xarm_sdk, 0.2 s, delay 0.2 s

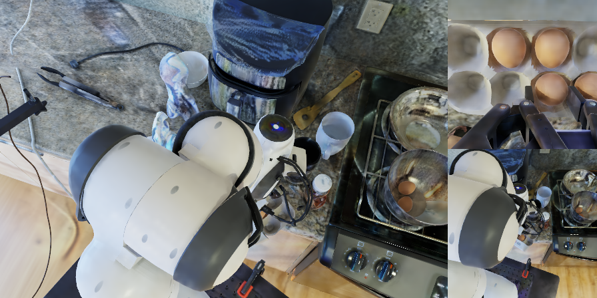R 374 -4 18, 1 0 -100, 27 96 0, 42. Camera 9 -141 1040, 35 25 -90, 59 -81 0
arm.set_servo_cartesian([374.5, -3.6, 18.2, 179.9, 0.4, 164.5])
arm.set_gripper_position(402)

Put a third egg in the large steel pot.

arm.set_servo_cartesian([373.8, -3.7, 18.8, 179.9, 0.4, 164.4])
arm.set_gripper_position(334)
